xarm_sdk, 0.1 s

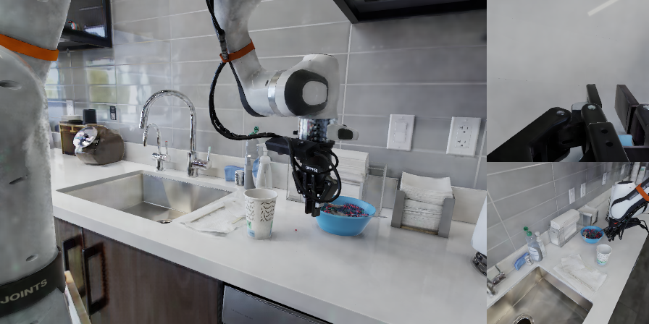R 564 -32 95, 1 -2 -100, 16 99 -2, 20. Camera 11 -433 346, 63 75 -21, 77 -64 3
arm.set_servo_cartesian([563.8, -31.7, 95.4, -179.0, 1.0, 170.6])
arm.set_gripper_position(189)

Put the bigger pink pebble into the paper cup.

arm.set_servo_cartesian([573.0, -27.0, 91.4, -179.8, -0.1, 169.0])
arm.set_gripper_position(197)
